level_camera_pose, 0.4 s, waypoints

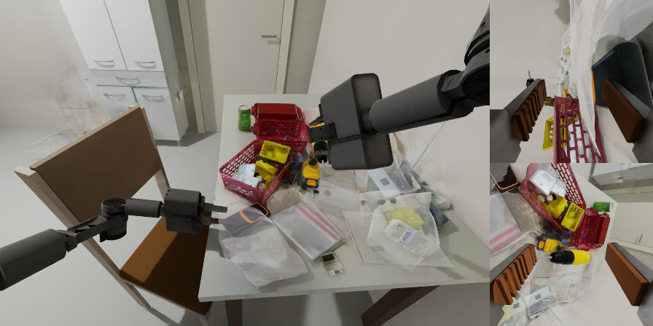R 156 246 380, -18 67 72, -17 -75 65, 55. L -64 501 368, 99 15 0, -15 99 -7, 44. Base. Camera 575, 0 64 77, 100 0 0
R539561345482567572483425565055 L484625342599515500485599493044 B500500500

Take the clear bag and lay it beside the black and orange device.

R539561345482567572483425565056 L485625342599515500485599493054
